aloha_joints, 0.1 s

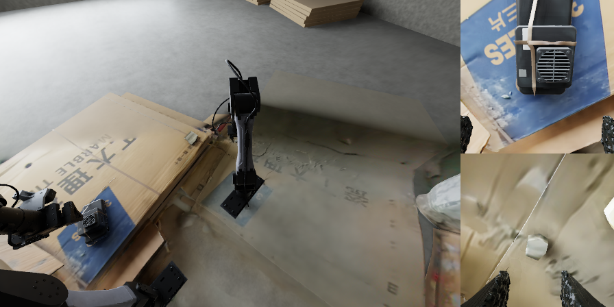R joints -47 125 70 -37 -1 1, 241 -484 32, -3 4 -100, -74 -67 0, 38. L joints 6 98 85 -71 4 26, 335 258 250, 11 -5 -99, -34 -94 1, 94. Camera -120 1 795, 36 -42 -83, -76 -65 0
[0.111, 1.713, 1.489, -1.231, 0.063, 0.447, 1.00, -0.814, 2.186, 1.223, -0.649, -0.009, 0.009, 0.40]

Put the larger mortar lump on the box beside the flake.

[0.111, 1.713, 1.489, -1.231, 0.063, 0.447, 1.00, -0.816, 2.207, 1.246, -0.622, -0.011, -0.010, 0.41]
